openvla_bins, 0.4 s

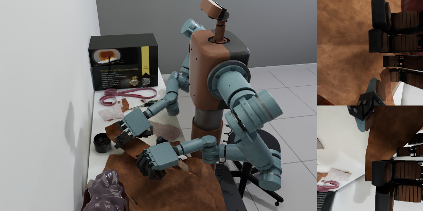R -147 155 1252, -29 35 89, 92 -15 36, 75, tips -68 -64 113, -104 -169 115, -64 -150 116, -14 -82 62, 5 -92 53. L -44 263 1074, -9 76 65, -72 40 -56, 13, tips -71 84 98, -69 108 104, -45 112 101, -12 83 61, 8 92 53. Camera 943, 0 -83 -56

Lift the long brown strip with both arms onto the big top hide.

114 177 105 131 108 116 123 129 128 128 128 128 128 128 128 128 128 128 128 128 128 128 134 173 116 130 106 116 20 128 128 128 128 128 128 128 128 128 128 128 128 128 128 128
